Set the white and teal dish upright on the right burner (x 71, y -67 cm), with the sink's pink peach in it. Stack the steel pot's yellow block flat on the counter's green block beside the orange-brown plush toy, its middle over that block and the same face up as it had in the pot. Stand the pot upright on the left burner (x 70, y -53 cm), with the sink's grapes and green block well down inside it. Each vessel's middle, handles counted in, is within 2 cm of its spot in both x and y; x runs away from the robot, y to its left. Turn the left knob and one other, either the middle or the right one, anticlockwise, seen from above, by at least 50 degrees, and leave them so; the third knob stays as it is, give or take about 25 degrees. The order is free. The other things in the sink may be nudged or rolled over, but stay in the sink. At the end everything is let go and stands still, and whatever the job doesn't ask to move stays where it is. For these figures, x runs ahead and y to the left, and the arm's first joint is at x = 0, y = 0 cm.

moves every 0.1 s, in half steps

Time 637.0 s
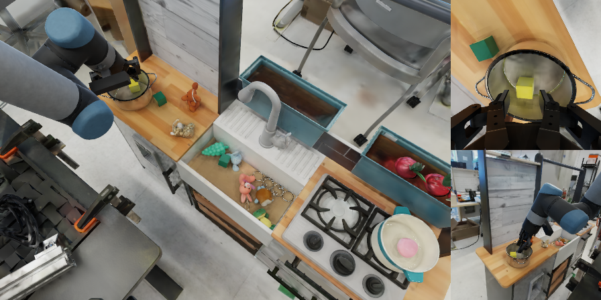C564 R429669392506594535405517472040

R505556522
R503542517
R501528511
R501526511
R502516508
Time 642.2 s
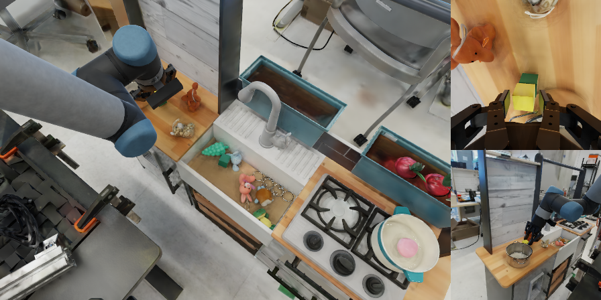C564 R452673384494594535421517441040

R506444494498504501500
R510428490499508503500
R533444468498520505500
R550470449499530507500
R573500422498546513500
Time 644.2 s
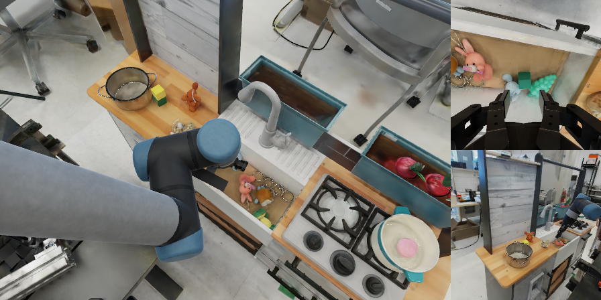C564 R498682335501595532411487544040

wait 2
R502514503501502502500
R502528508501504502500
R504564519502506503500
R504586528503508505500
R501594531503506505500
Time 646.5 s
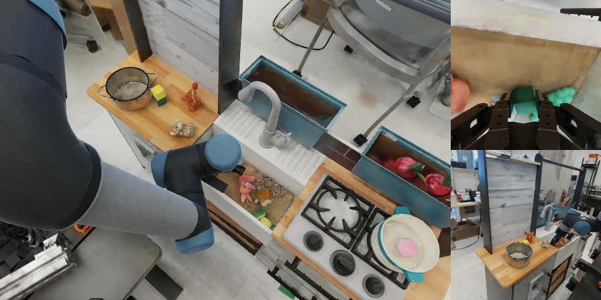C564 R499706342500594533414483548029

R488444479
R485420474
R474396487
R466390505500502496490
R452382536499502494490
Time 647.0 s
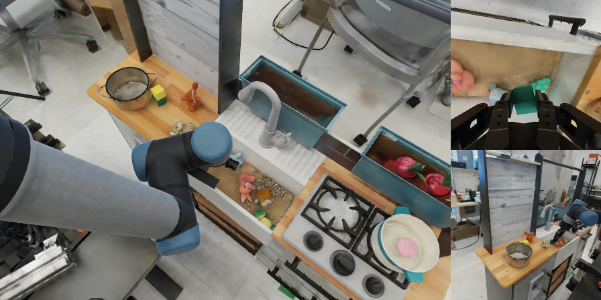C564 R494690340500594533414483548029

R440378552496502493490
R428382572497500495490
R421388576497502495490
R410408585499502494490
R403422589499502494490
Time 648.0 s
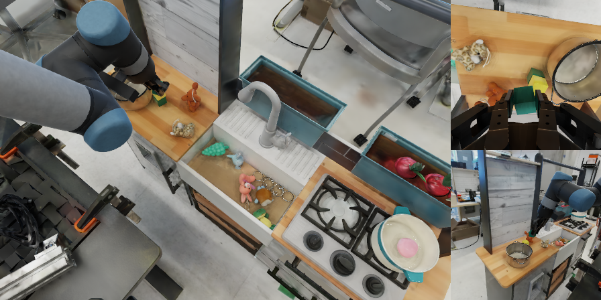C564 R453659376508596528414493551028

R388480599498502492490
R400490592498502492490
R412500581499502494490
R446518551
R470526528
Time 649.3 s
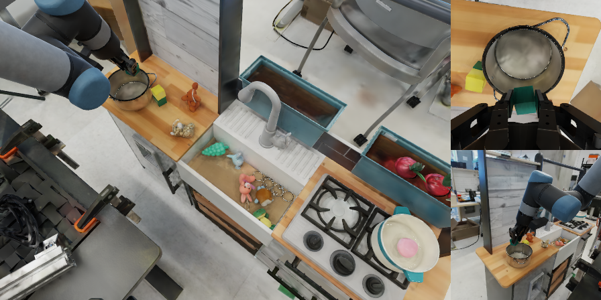C564 R431663396513596526415498552028

R499562498
R499580498497500499490
R499576498
R500556500
R500536500
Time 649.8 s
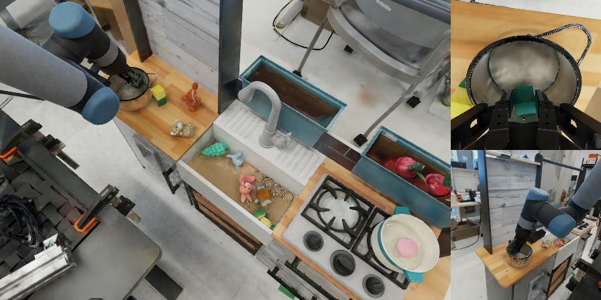C564 R431677396514596525415499552028

R500530500
R500516500
R500508500
hold
hold
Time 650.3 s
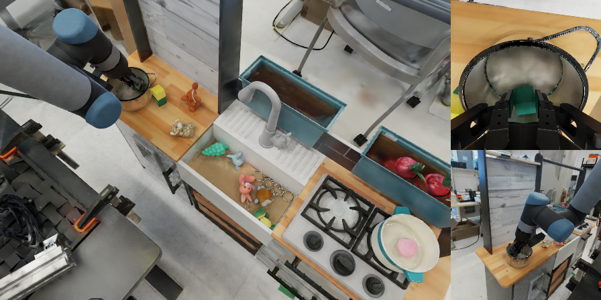C564 R431680396514596525415499552028

R500500500501500502514
R500500500501500502509
R500500500500500500509
hold
R500484500
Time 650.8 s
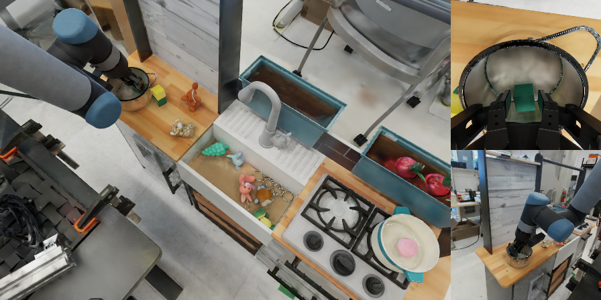C564 R431679396514596525415498552037

R500468500
R503432498
R507406496501502502500
R528412480503508505500
R548436466505514509500
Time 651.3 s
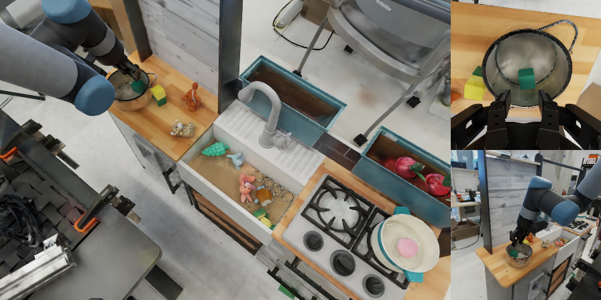C564 R432666395513596525415497553037

R583472440508522514500
R603488426510526517500
R617502414511530519500
R617502414509530520500
R616508412508532523500
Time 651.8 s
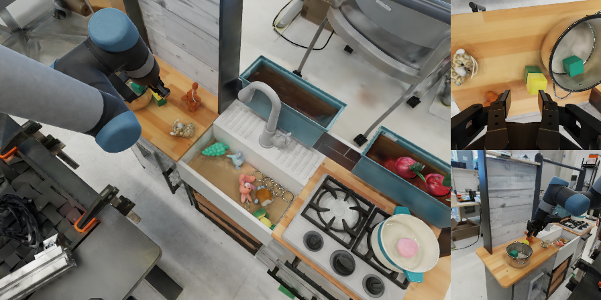C564 R456664377505595530431481570037

R615514411508532523500
R609530412508530523500
R606542411507528521500
R602554411505528522500
R603558410505528520500
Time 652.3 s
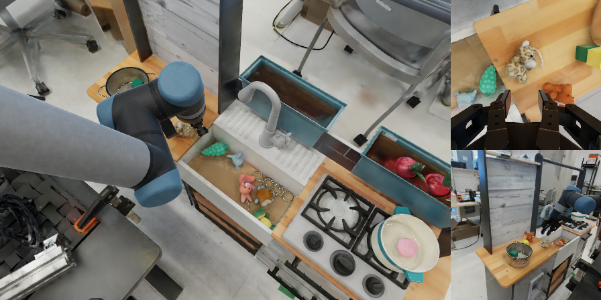C564 R481672358496593536453467582037

R595556415505524520500
R589554421504522519500
R562538443502516515500
R542528460500512509500
R518512483500504504500
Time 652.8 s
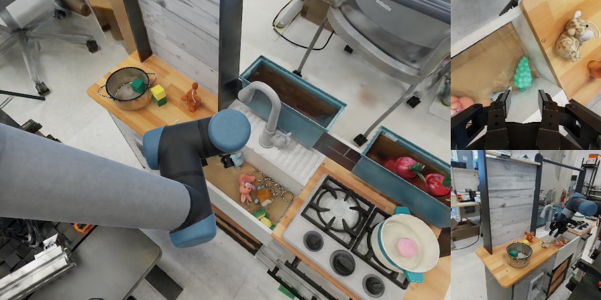C564 R496681344491592538468461586037

R507506492
hold
hold
hold
hold
R499512503500502500513
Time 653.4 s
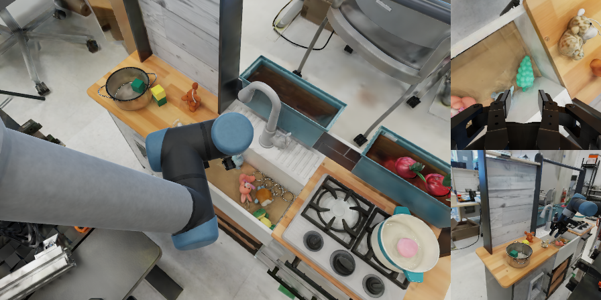C564 R497681344491592538469461587038

R498524508500502500513
R494556522503502501513
R490576535
R488588541
R489582538500502500500
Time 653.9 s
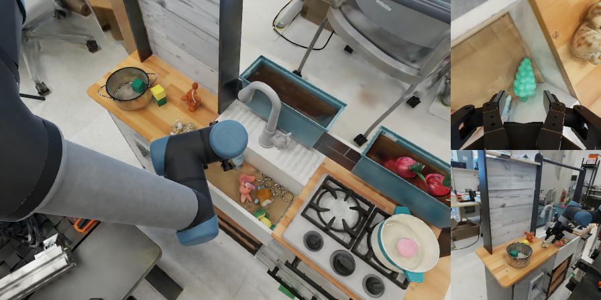C564 R495695349491591539470460586051

R492560527
R495542519
R498526513
R497526511
R497522511
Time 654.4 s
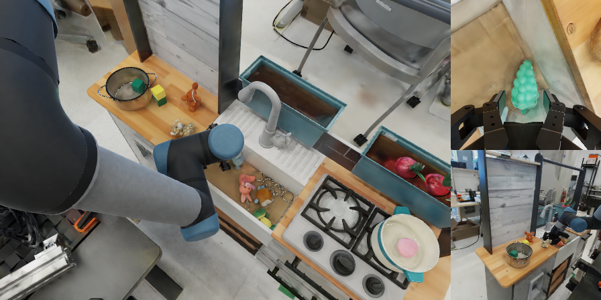C564 R494703353491591540471460587051

R497520511
R499512507
R500506504
R499502503
hold
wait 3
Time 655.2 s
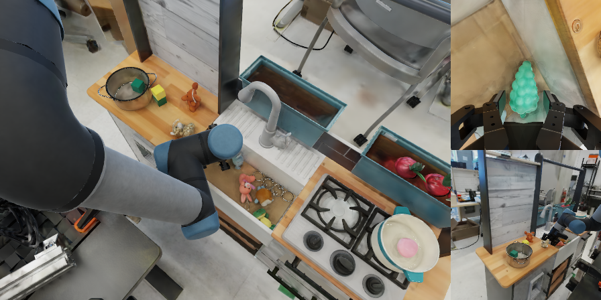C564 R494706354491591539470460587051

R500500500500500500460
R500500500500500500460
R500500500500500500460
R499496498500500500461
R502484492500500500461
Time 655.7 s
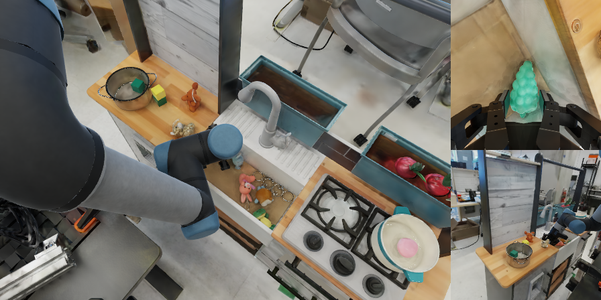C564 R494705354491591539470460587039

R504472486500500500461
R511444471
R517422461
R523402451
R525400450
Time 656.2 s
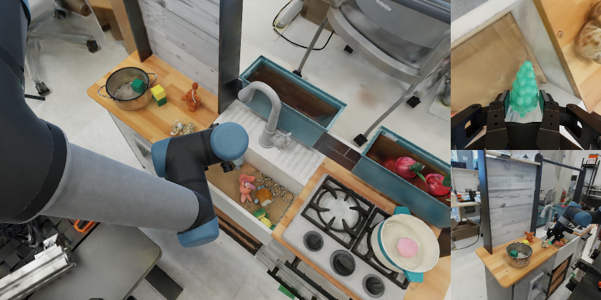C564 R496692347491592539470460587039

R513400458500502500490
R501400469498506501490
R468410504493514504490
R443420529489520504490
R413428558483528507490
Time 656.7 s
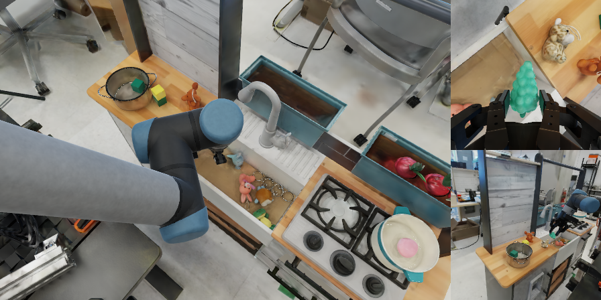C564 R492676345491593536478463590039

R403428568482530508490
R393434578482534508490
R390442578481536506490
R386452580480538505490
R386456580480538505490
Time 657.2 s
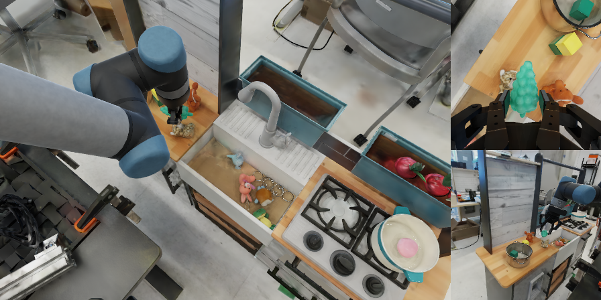C564 R466662363494597522507478597039

R385464581480540505490
R385470578480540505490
R385476581479542503490
R385480581479540500490
R393486578481540499490
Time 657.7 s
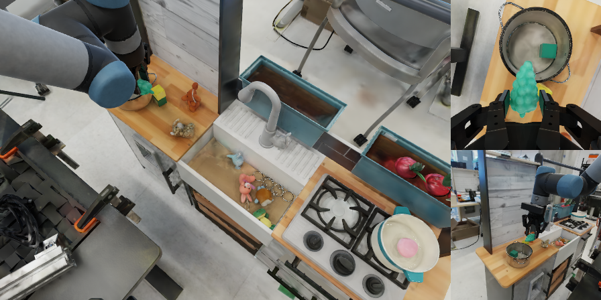C564 R440658381496600507538495592039

R400494572483536498490
R432506550487526498490
R455516530492516498490
R483514510497506499490
R491506505
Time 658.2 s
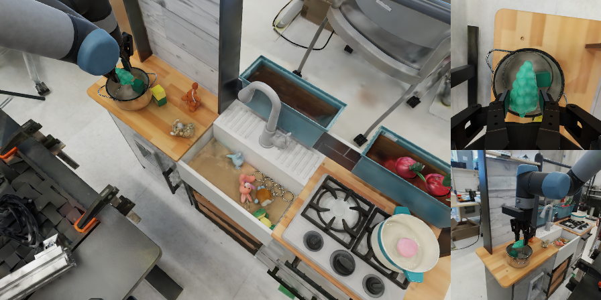C564 R428660390498600500552501585039

hold
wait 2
R501500502504484503490
R502500503506468503490
R501504506512446505490
R501510506514436504490
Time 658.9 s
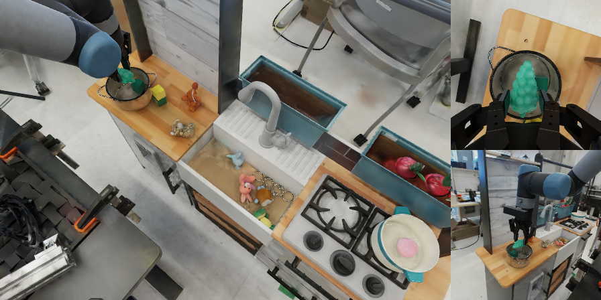C564 R428660391496600504532497595039

R502544503511452503490
R503572501505476502490
R501578497
R498560497
R501540497
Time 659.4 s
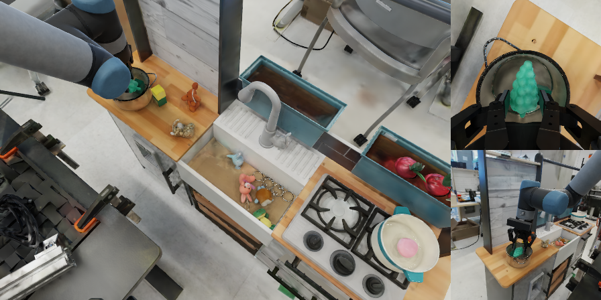C564 R428673391494600507516494598039

R501534497
R502518499
R502508499
hold
hold
hold
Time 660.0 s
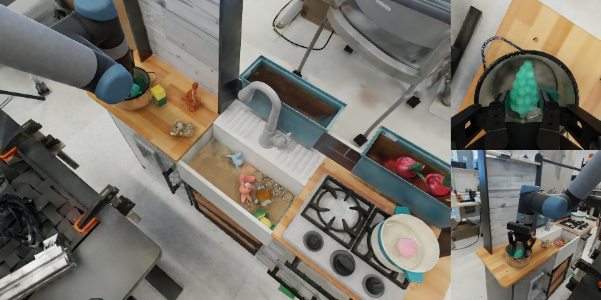C564 R428676391494600507516494598039

R500500500500500500514
R500500500500500500509
R500500500500500500509
R500500500500500500505
R500488500
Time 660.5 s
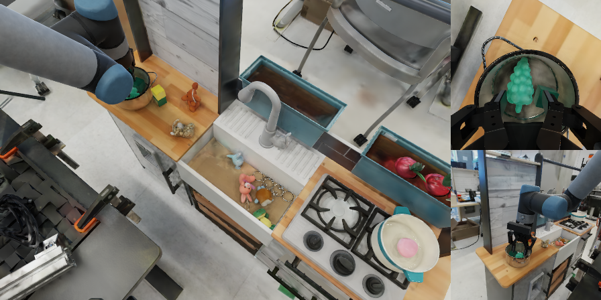C564 R428676391494600507516494598048

R500476500
R500442504499498498500
R498416508499496498500
R493398532497478495500
R489398554495464491500
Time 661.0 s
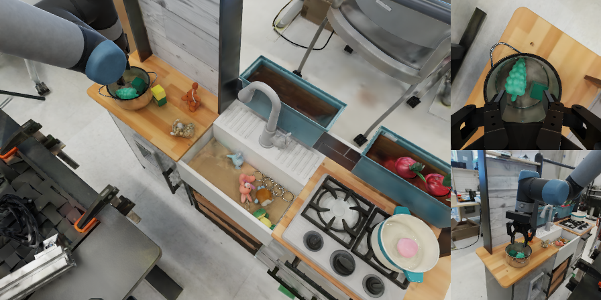C564 R427662394495600505509496599048

R486412570494452490500
R486422570492454491500
R488446552494464494500
R492460539497476495500
R494484515498490497500
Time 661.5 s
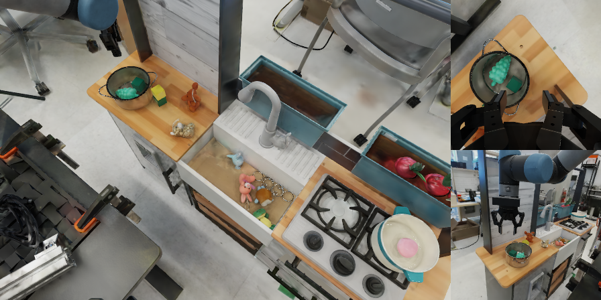C564 R425649406499600500482500598048

R496492509
R498498501
hold
hold
hold
R498514501500500500477
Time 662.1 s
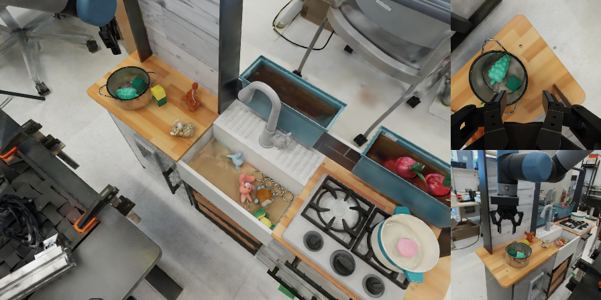C564 R425649406500600499481501598048

R498530501500500500477
R499568503500498500478
R499594503501498502493
R498602501
R497590499
